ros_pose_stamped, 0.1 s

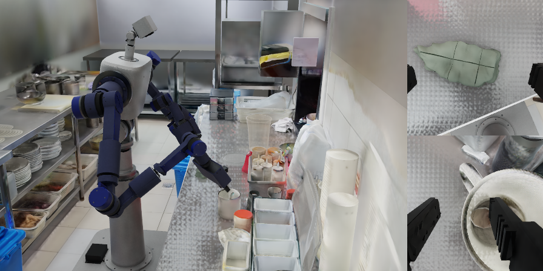R 470 -341 103, 43 36 -83, 64 -77 0, 36. L 328 -9 116, 50 -19 -84, -35 -94 0, 82. Camera 539 -1776 843, -10 93 -34, 99 10 0
right_pose: {position: {x: 0.4702, y: -0.3406, z: 0.1030}, orientation: {x: -0.899, y: -0.324, z: -0.278, w: 0.100}}
right_gripper: {position: 0.0363}
left_pose: {position: {x: 0.3280, y: -0.0095, z: 0.1160}, orientation: {x: 0.944, y: -0.172, z: 0.276, w: 0.048}}
left_gripper: {position: 0.0815}

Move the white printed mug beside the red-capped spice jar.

right_pose: {position: {x: 0.4702, y: -0.3406, z: 0.0951}, orientation: {x: -0.899, y: -0.323, z: -0.278, w: 0.101}}
right_gripper: {position: 0.0364}
left_pose: {position: {x: 0.3291, y: -0.0085, z: 0.1144}, orientation: {x: 0.945, y: -0.172, z: 0.276, w: 0.047}}
left_gripper: {position: 0.0819}
